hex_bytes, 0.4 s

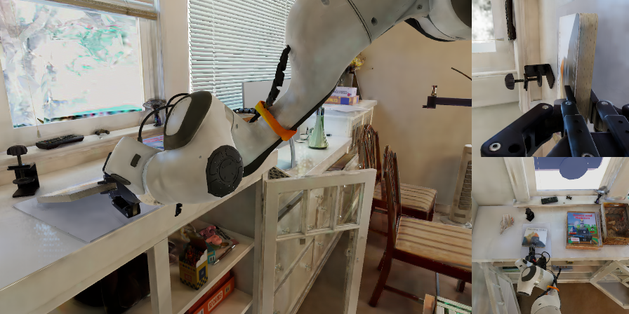R -270 242 594, -75 31 59, 24 95 -20, 16. Camera 303, 0 29 96, 100 0 0

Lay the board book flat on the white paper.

80681980E7B280E800AAA
